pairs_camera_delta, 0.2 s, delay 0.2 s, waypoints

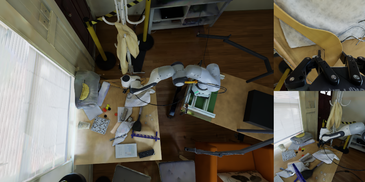R -119 -13 1565, -7 29 95, -37 88 -30, 53. Camera 1552, 0 -24 -97

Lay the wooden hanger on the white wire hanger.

position x=+4 y=+3 z=+6 rotation rx=+1.1 ry=+0.7 rz=-2.0 grip=-40
